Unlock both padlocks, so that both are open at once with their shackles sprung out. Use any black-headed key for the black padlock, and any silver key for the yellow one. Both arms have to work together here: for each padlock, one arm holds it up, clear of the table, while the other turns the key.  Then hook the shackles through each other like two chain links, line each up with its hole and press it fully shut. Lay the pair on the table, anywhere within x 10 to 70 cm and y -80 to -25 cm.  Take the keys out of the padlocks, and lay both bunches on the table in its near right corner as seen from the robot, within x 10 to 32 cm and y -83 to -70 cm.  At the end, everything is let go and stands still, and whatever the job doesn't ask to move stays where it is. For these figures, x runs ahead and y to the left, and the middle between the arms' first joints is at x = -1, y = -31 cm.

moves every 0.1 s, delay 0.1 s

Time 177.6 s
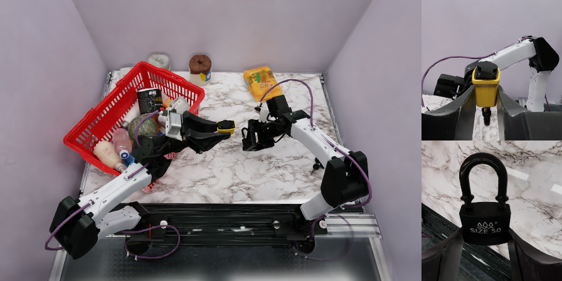C562 R543717358445582516583551523057 L516638333586451512512498401025

R443440482507498538490
R443436480506496539490
R445434478506495540490
R447432475505494540490
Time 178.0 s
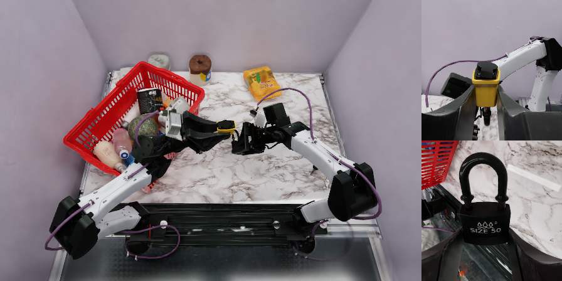C562 R528709350425563517566573521057 L516638333586451512512498401025

R461440483506495532490
R463437481506494533490
R464434478507494534490
R461431468506492537490
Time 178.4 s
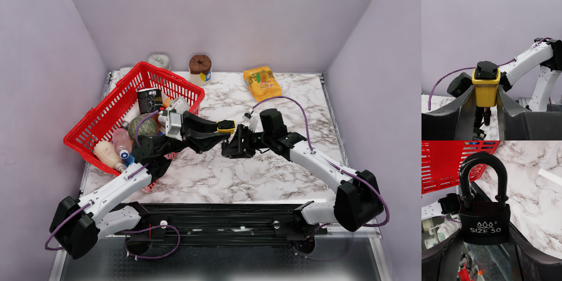C562 R518701345412546515548586519057 L516638333586451512512498401025

R470437473507492531490
R472431473508491533490
R474428472508492534490
R476425465508492535490
